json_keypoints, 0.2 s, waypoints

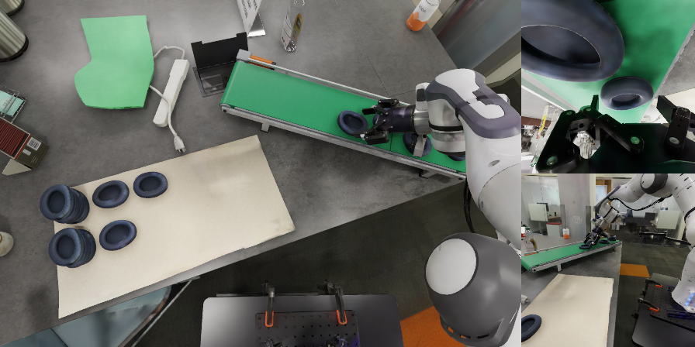R 699 -177 106, 29 61 -74, -90 44 0, 88. Camera 291 202 818, 32 -9 -94, -1 -100 9
{"arm": {"points": [663.7, -249.3, 195.2, 747.4, -200.2, 106.3, 650.3, -153.1, 106.5]}}

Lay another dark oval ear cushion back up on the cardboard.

{"arm": {"points": [670.5, -239.6, 190.2, 754.5, -192.4, 100.4, 657.4, -144.1, 100.5]}}
